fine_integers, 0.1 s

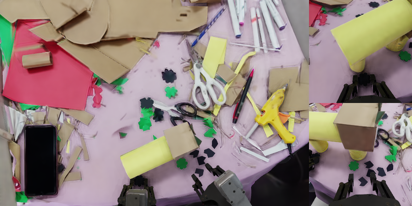R 194 -77 54, 75 34 -57, 41 -91 0, 34. L 208 75 16, 79 -23 -57, -28 -96 0, 26. Camera 172 45 1039, 21 -5 -98, -22 -97 0
19416,-7696,5401,-25609,-5550,-13446,3397,20833,7505,1569,26498,-3808,13798,2639

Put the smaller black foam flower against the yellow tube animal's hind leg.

19403,-7686,5408,-25618,-5538,-13445,3350,21011,7415,1373,26497,-3794,13794,1919
